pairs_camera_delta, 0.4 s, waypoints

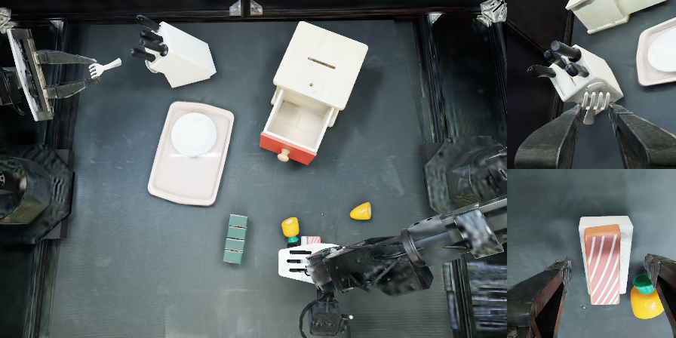R 117 174 654, -1 20 98, -100 -4 0, 60. L -299 -183 601, 93 -16 32, 1 91 41, 22. Camera 701, 1 -21 -98

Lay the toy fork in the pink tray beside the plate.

R: position x=+0 y=+0 z=+0 rotation rx=+0.0 ry=+0.0 rz=+0.2 grip=+1 | L: position x=+17 y=+59 z=+0 rotation rx=+36.7 ry=-17.4 rz=+26.7 grip=-22
